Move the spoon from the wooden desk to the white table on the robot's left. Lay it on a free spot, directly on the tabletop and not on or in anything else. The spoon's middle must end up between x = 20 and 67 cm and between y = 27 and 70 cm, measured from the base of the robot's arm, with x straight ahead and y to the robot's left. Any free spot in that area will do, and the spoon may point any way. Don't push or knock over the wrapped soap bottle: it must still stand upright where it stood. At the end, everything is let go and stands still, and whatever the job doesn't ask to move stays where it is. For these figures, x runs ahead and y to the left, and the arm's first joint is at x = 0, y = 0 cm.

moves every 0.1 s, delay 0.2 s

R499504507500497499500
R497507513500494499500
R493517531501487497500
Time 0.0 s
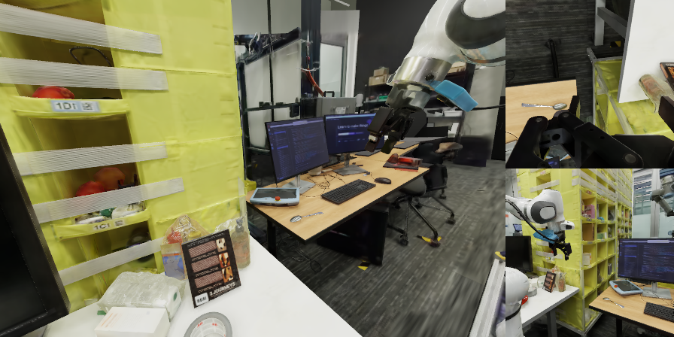C516 R577529369469594513418480446087e662474260

R490524547502481495500
R487533563502475493500
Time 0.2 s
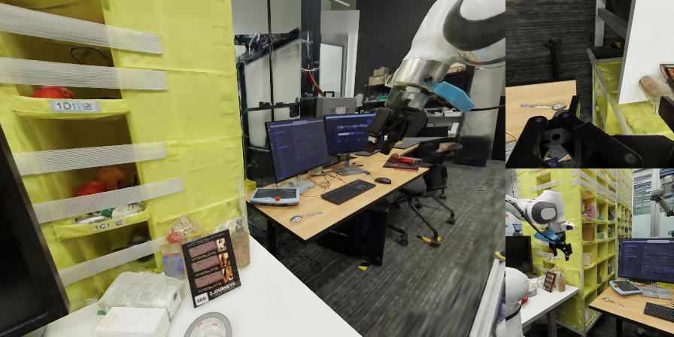C516 R576530370469594512419480444087e661473262

R484538575502471491500
R482542583502468489500
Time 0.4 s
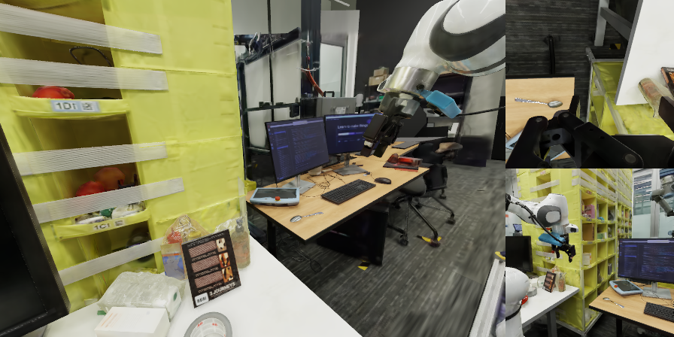C516 R575534375469594511425482437087e660468268

R482545587502467488500
R481546589503466488500
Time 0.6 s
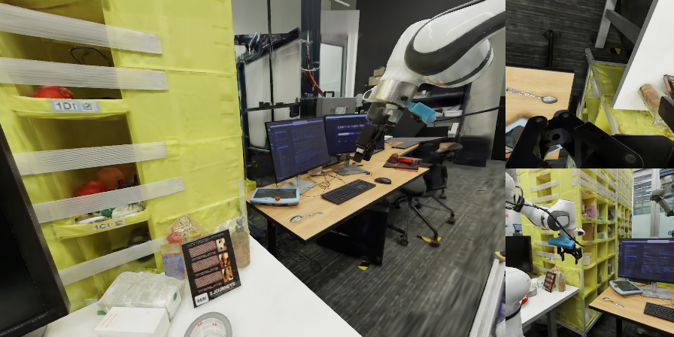C516 R573539384470595508434485426087e655461279

R482547590504466488500
R481547589504466489500
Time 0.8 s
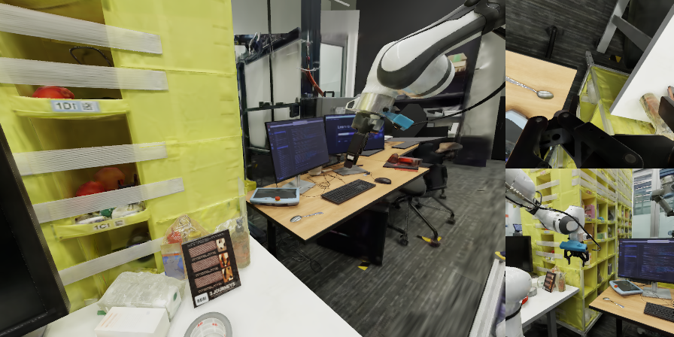C516 R571546395474596504446489416087e647455293

R480547587503467490500
R479548587503467491500
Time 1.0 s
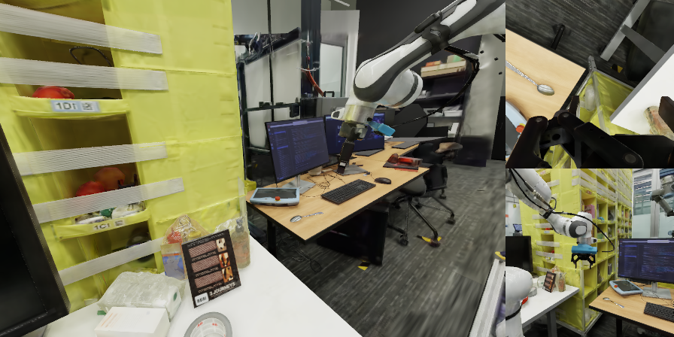C516 R570553406479598502461493408087e637452306

R479549587503467491500
R479551585503466491500
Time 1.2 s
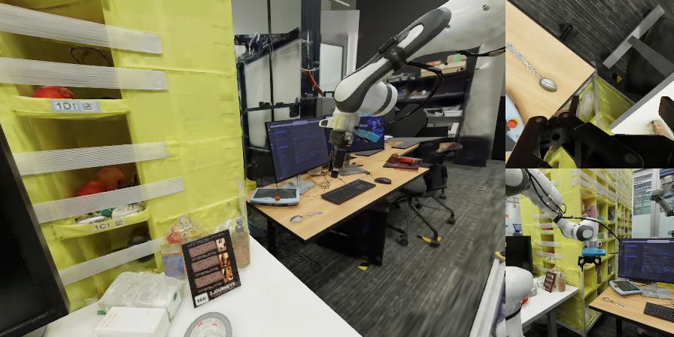C516 R568560417484599500476496403087e625452318

R480553583503466491500
R482553578502468491500
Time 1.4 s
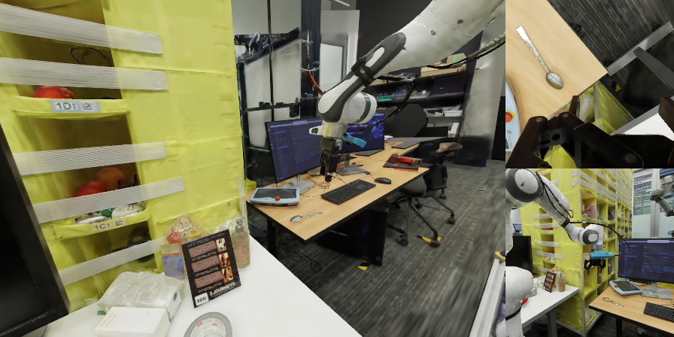C516 R565568428488599499492498400087e614455328

R483552573501470492500
R484547563500477495500
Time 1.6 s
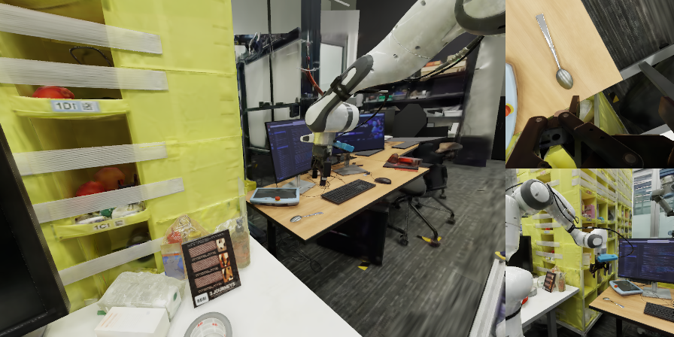C516 R563576439494600500509501400087e604461337

R485543555500483498500
R487535544499490500500
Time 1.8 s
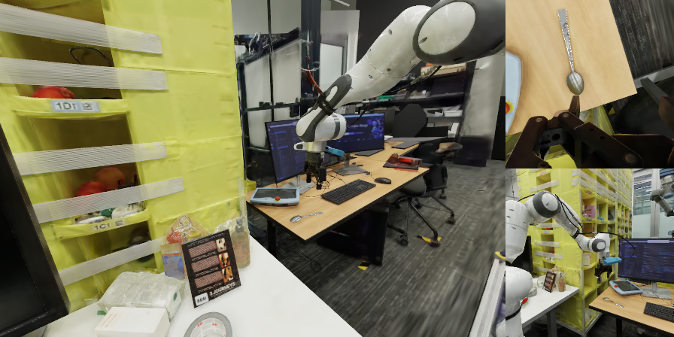C516 R561584449499600501523501403087e596468346

R489528537499494501500
R490519528499497502500
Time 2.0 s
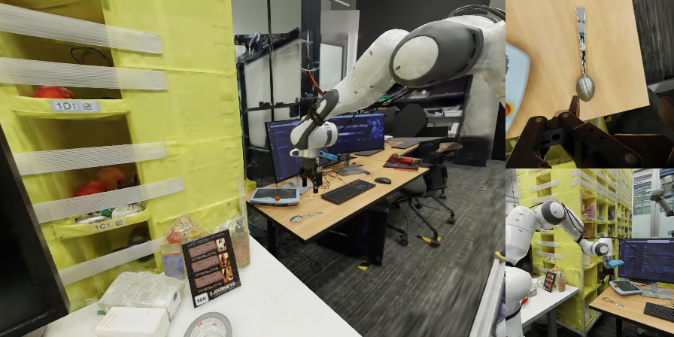C516 R560591455501600501531501405087e592475352

R491512521499498502500
R492505513499498503500
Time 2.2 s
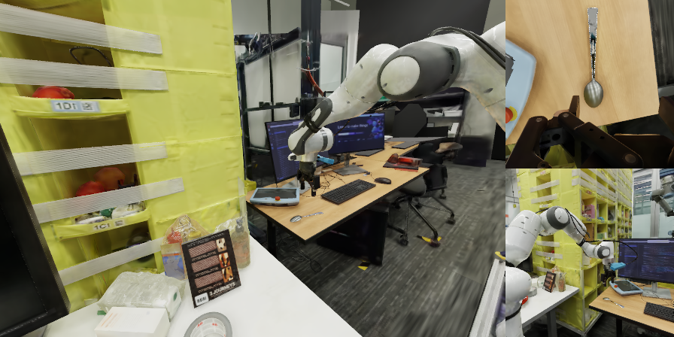C516 R559596460502600501533500406087e590480356

R493500509499498503500
R495497506498499503500
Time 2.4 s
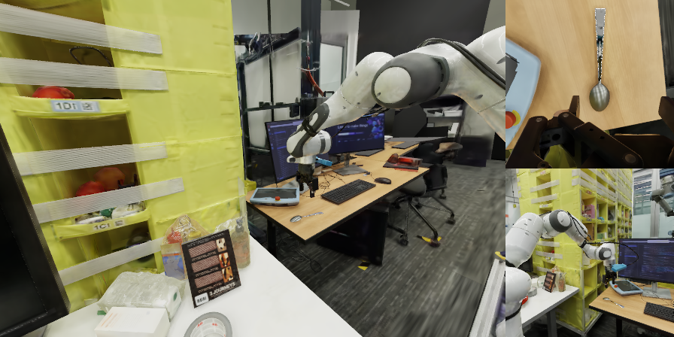C516 R559599462503600501533500406087e589483358

R496496504498499503500
R496496504498499503500
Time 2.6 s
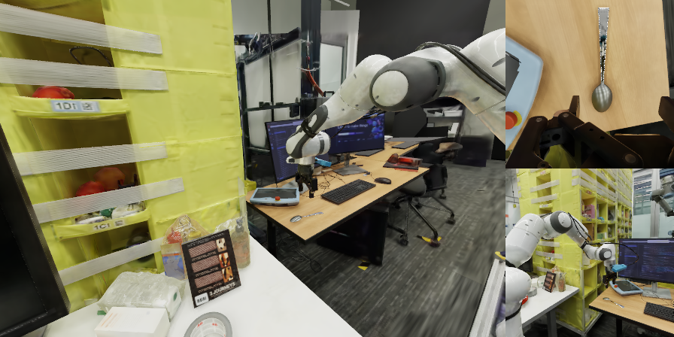C516 R558599463503600501534500406087e589484359

R496497503499499503500
R497497503
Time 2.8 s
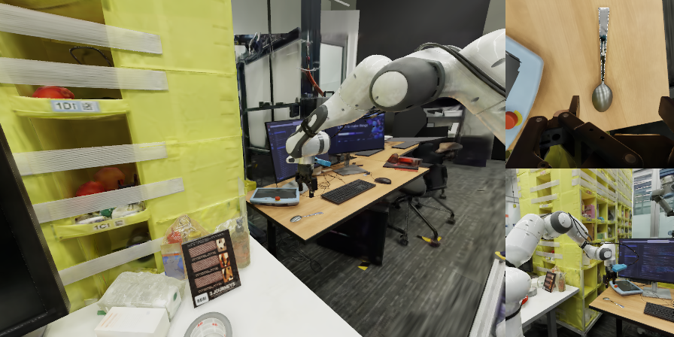C516 R558599463502600501534500406087e589484359

R498499502
hold
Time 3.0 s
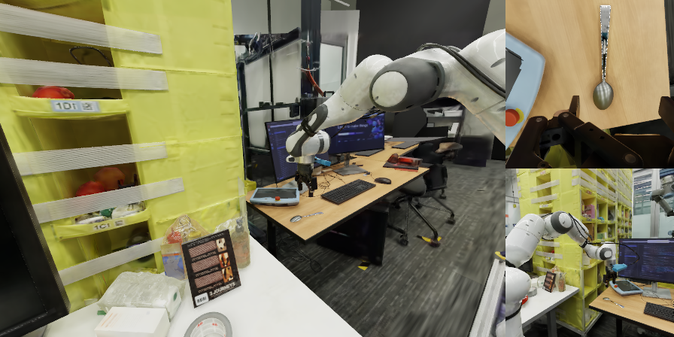C516 R557598464501600501534500406087e589484360

hold
hold
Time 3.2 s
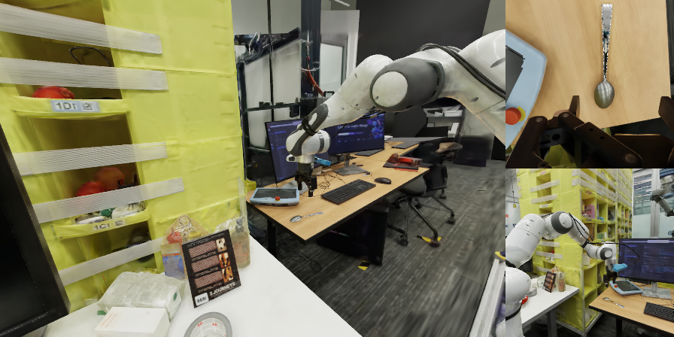C516 R557598464500600500534500406087e590485360

hold
hold
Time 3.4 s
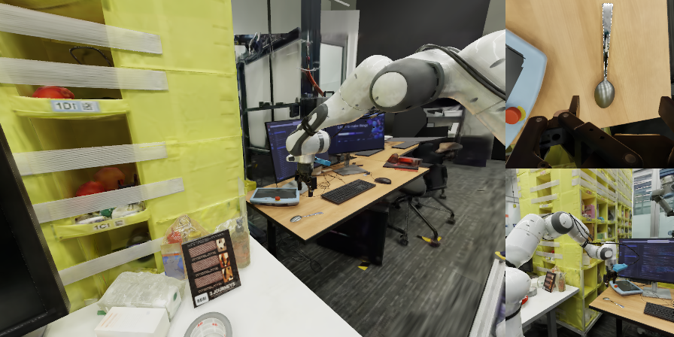C516 R557598464500600500535500406087e590485360

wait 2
R502512501500500500495
R503525502500499500495
R504545504500499500487
R505560507501499500491
